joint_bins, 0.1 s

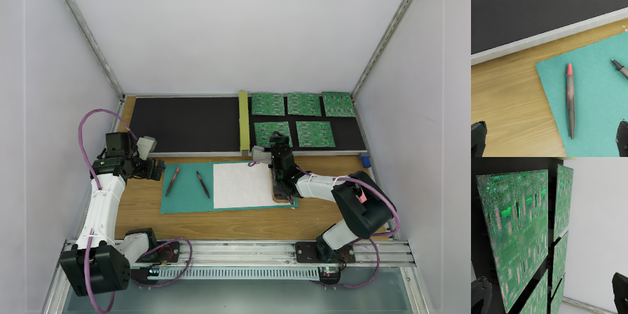R joints 35 89 33 31 31 -79, 379 -147 133, 94 2 -35, 35 4 94, 84. L joints 9 60 51 -51 13 21, 265 305 171, 53 -15 -83, -27 -96 0, 88. Camera -164 7 950, 51 0 -86, 0 -100 0

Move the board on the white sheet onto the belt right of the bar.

130 118 134 114 130 129 238 128 128 128 128 128 128 254
